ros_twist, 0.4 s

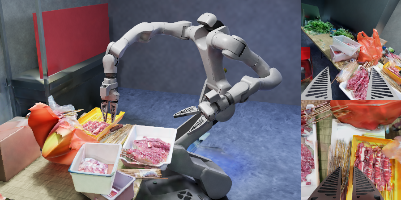R 606 7 134, 11 15 -98, 81 -59 0, 34. L 354 434 248, 93 -1 -37, 11 -95 30, 116. Camera 970 1686 874, -32 -88 -34, -94 34 0

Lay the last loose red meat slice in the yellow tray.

right_twist: {linear: {x: -0.099, y: 0.108, z: 0.010}, angular: {x: -0.03, y: 0.02, z: 0.21}}
right_gripper: {position: 0.036}
left_twist: {linear: {x: 0.000, y: 0.000, z: 0.000}, angular: {x: 0.00, y: 0.00, z: 0.00}}
left_gripper: {position: 0.116}
